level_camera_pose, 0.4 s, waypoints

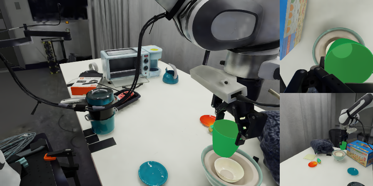R 231 301 338, 2 100 -1, -22 2 97, 77. Camera 519, 0 47 88, 100 0 0
R558575335502600499478502597077

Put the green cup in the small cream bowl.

R569587337500600500479500598037
